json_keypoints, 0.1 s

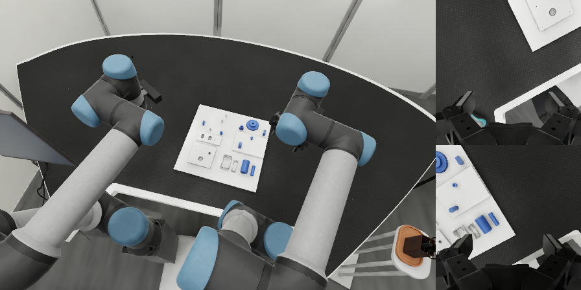R 329 -248 291, -3 2 -100, -66 -75 1, 85. L 326 259 295, -3 2 -100, -64 -77 0, 85. Camera -124 -36 1061, 47 2 -88, 9 -100 2
{"right": {"points": [332.0, -250.0, 410.5, 363.3, -208.7, 290.2, 294.1, -287.6, 291.0]}, "left": {"points": [329.2, 256.9, 415.0, 292.2, 219.0, 295.2, 359.3, 299.6, 295.0]}}

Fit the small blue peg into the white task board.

{"right": {"points": [336.8, -247.6, 405.4, 368.4, -206.6, 285.1, 298.5, -284.9, 285.9]}}
